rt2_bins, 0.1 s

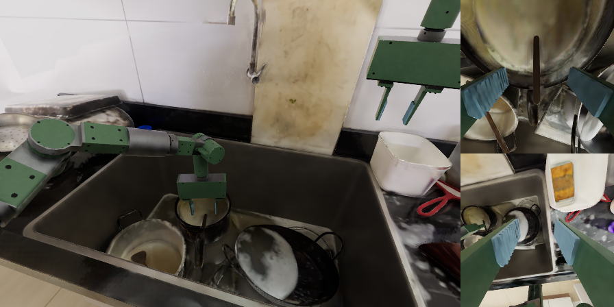R 584 -361 566, 9 -5 -99, -44 -90 0, 46. L 674 85 156, 0 1 -100, 5 -100 -1, 78. Base. Camera 136 -2 760, 83 0 -56, 0 -100 1

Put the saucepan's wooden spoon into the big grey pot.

0 128 128 128 128 128 128 125 128 127 125 128 128 128 46 128 128 128
